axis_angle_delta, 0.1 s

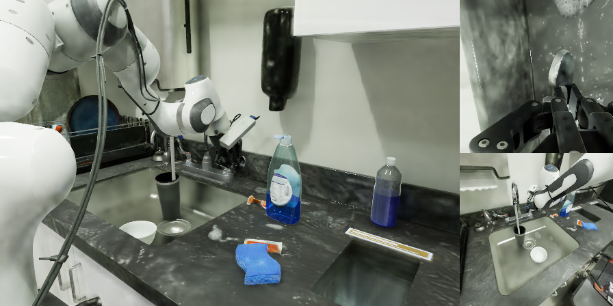R 776 124 60, 45 -11 -89, -87 18 -46, 13. Camera -109 -453 407, 80 54 -27, 56 -83 0

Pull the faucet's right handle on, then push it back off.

position: 1.4 -0.6 0.1; rotation: -0.49 0.09 0.87 12.1; gripper: 0.0
